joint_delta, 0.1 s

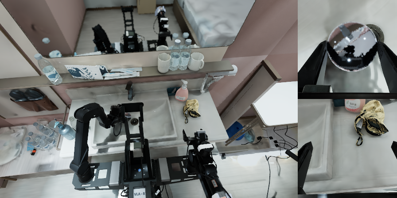R joints 2 -1 1 -2 -3 2, 137 -337 199, 95 1 -30, -1 -100 -5, 105. L joints -34 115 -38 -45 3 10, 360 92 35, 55 -43 -72, -61 -79 1, 66. Camera -195 -47 1055, 57 -4 -82, -7 -100 0

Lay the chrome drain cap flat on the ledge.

R500500500500500500499 L574411483596451531459
